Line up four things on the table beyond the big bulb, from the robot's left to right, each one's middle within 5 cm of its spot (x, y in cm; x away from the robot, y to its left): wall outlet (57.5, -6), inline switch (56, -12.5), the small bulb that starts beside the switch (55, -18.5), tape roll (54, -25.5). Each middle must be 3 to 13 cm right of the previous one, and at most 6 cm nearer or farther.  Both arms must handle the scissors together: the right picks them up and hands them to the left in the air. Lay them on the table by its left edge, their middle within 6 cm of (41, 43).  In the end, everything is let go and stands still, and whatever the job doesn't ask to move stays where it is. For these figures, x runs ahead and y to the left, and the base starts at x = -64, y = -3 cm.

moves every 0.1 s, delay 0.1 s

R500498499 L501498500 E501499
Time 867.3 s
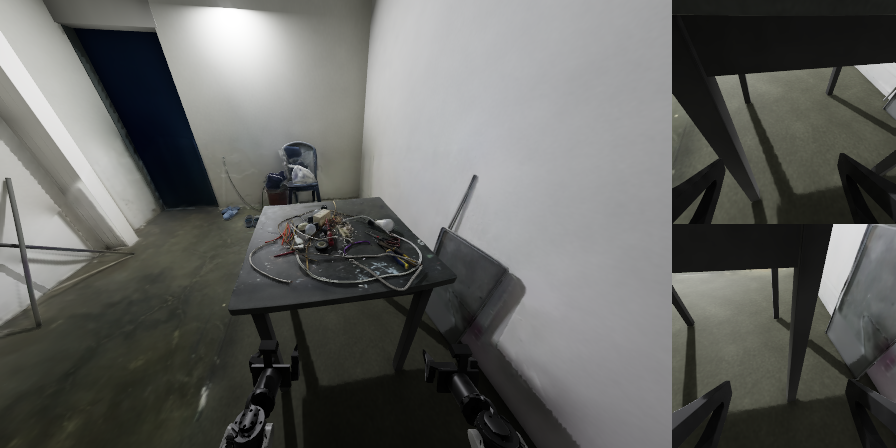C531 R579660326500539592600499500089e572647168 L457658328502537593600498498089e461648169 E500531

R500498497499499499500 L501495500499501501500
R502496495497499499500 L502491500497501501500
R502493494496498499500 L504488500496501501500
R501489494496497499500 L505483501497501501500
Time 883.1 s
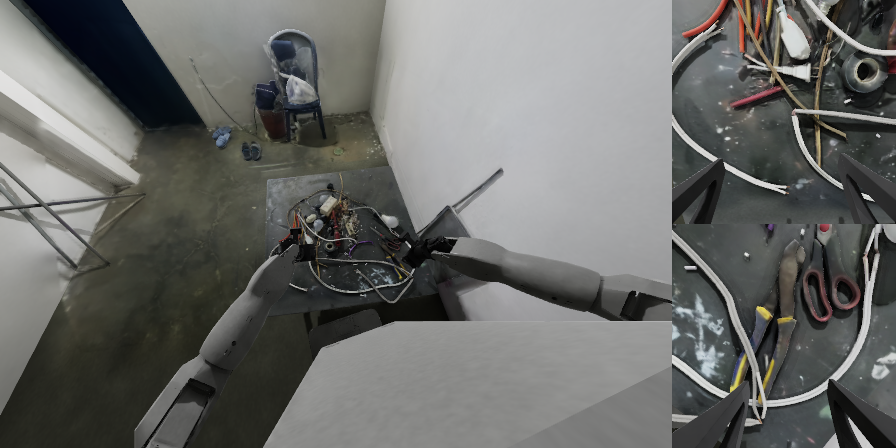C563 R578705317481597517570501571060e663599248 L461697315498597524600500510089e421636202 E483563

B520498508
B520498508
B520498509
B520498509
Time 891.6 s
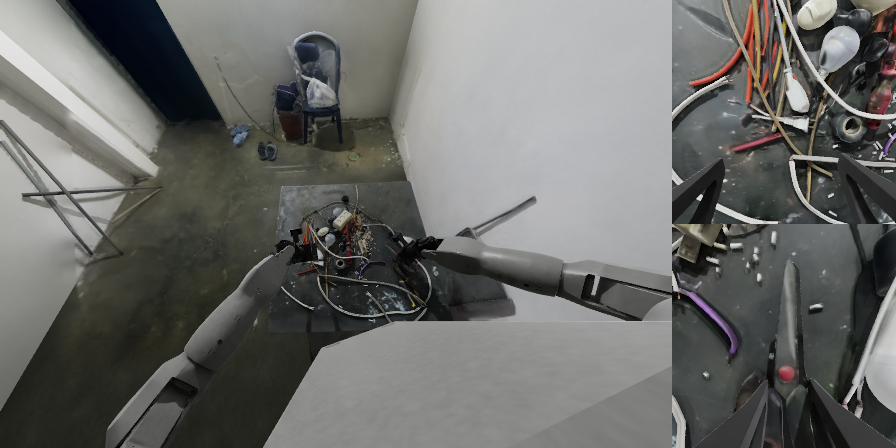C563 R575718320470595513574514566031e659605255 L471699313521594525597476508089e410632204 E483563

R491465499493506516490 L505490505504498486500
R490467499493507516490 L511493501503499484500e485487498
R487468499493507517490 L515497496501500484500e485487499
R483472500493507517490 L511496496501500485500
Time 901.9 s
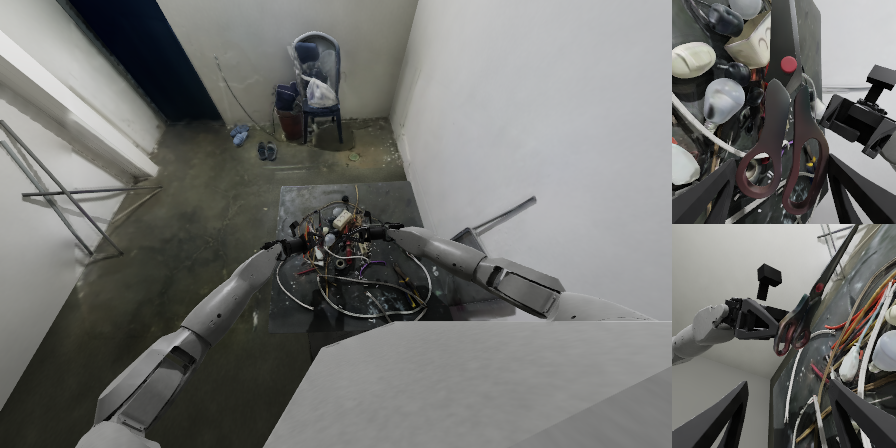C563 R511691334401510490504585552063e624632264 L479698334573554541559419500071e406627216 E483563

R494501509516489496500 L468507523500499519490
R494502509516489495500 L468506524500499518490
R494502510516489496500 L468506524500499518490
R493500509516488496500e487496517 L469506524500499518490
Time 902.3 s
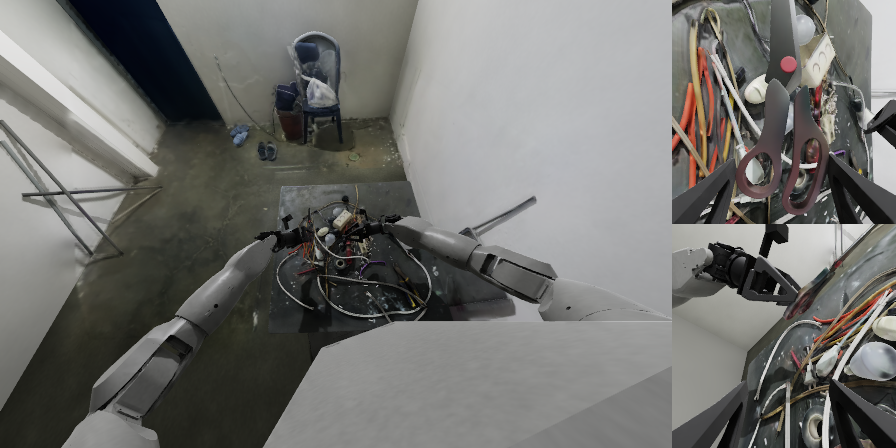C563 R510694335405521478500572570063e620630272 L465703341555573541579438503071e405624222 E483563

R493502509516489496500 L471506524500500518490
R491502506516489496500 L471506524500500518490
R493501509516489496505 L470506524500499518490
R493501508516488496505 L470506524500499518490
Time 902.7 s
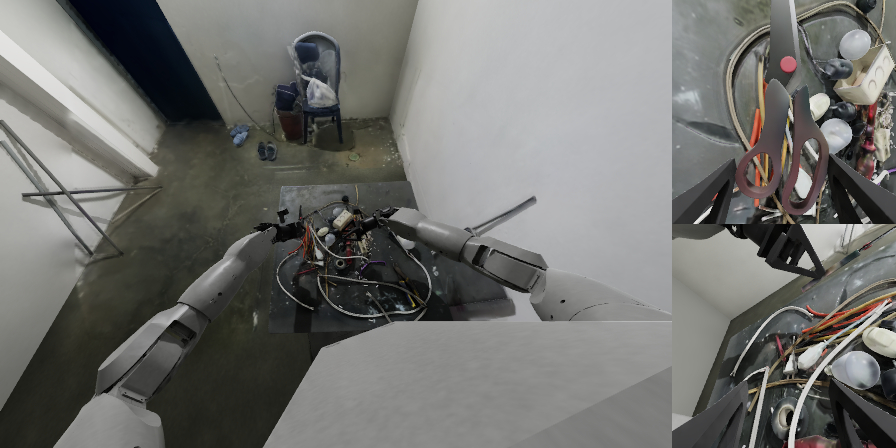C563 R508697337411534470492554584065e617629279 L453708349535585541592461503071e407623230 E483563

R493501509516489496500 L471508523500499517490
R493502508516489496500 L472510523500499516490
R493502507516489496500 L474513522500499515490e510493526
R493503507516488496500 L474515521500499515490e512494526
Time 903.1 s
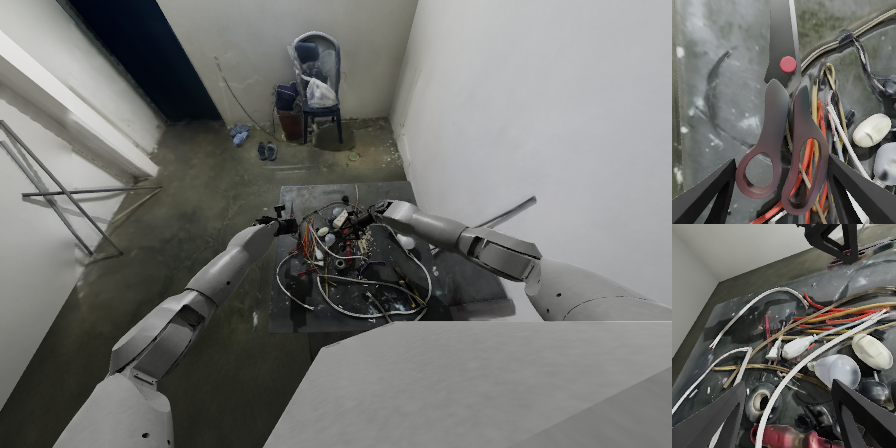C563 R506700339419547464481536591067e614626284 L442714356514591540598483504071e410622238 E483563

R492502509516489496500 L476517521501500513490
R492502510516489496500 L478519521501499511490
R492501509516489496500 L485525514500499507490
R492502508516489496500 L493530509500500504490
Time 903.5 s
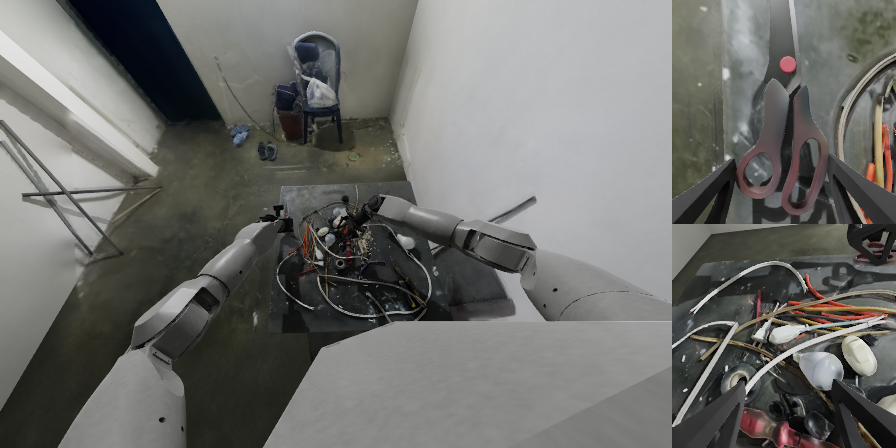C563 R504704341430562464466515593067e610623290 L432726362499592540600499505071e418622246 E483563

R492502508516489496505 L499519505
R491501507516489496505 L501504504
R490502508516488496500
R491502508516488496500 L499499501
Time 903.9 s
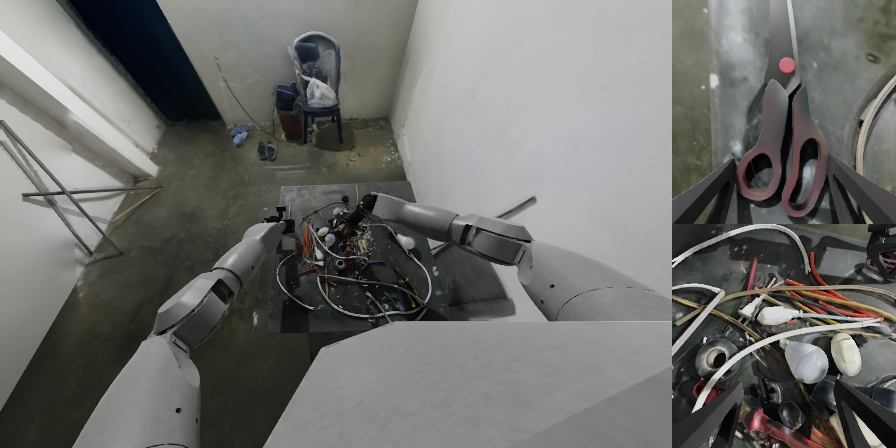C563 R503707343440573468453500588071e608621293 L434729364498592540600500504071e422623249 E483563

R490504508515488495500 L498499500
R491505508515488495500 L497499500
R490507508514488495500 L497499500
R491507507511489495500e484499506 L498499500
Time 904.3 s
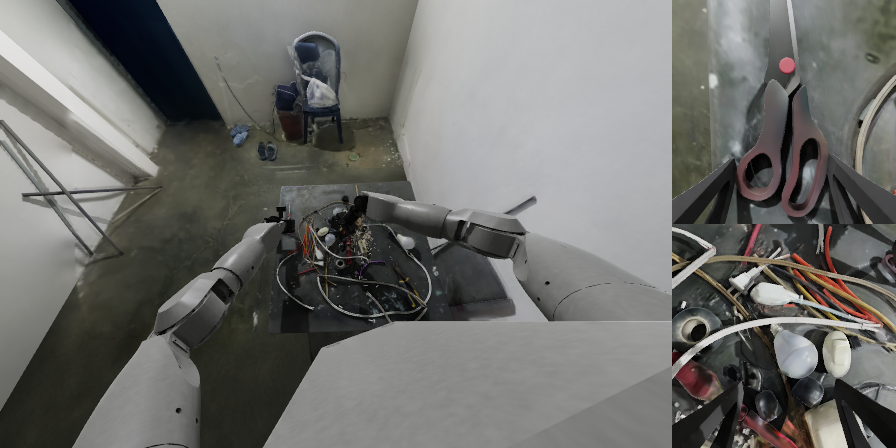C563 R501711345451584475438487578071e604620297 L434729364498592540600500504071e422623249 E483563

R493505506508492496500e486500504
R494506503505494497500
R496504504505494497500
R497504505505495496500
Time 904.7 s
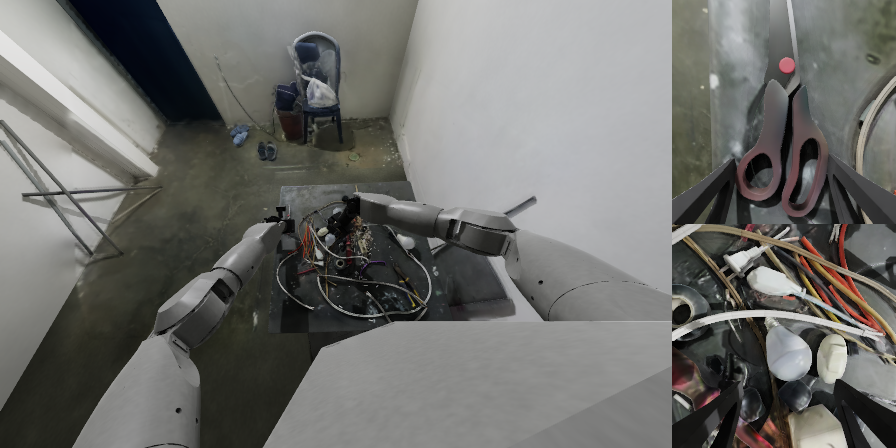C563 R499714347459589479430484569071e599620299 L434729364498591540600500504071e422623250 E483563

R496504505504495497500
R495504504504495497500
R496503503503496498500
R497500502502498499500
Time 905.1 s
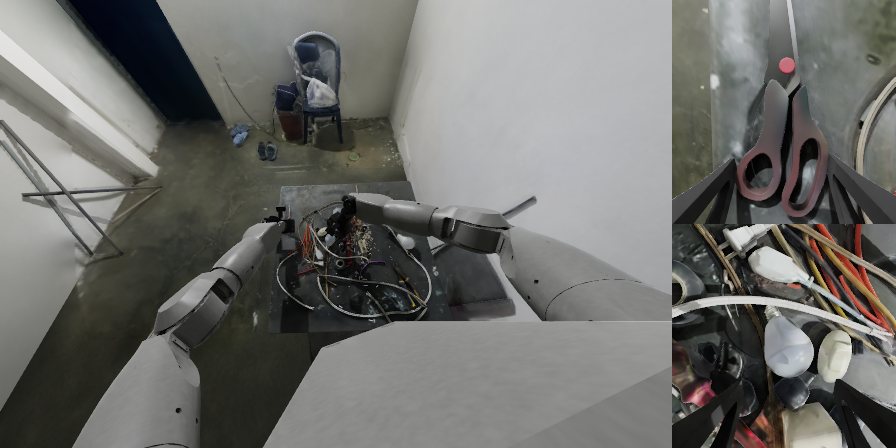C563 R498716348464591480425484565071e597620300 L434729364498591540600500504071e422623250 E483563

R499498503
R500498502
R500498502
R499498502
R499498501
R500498501
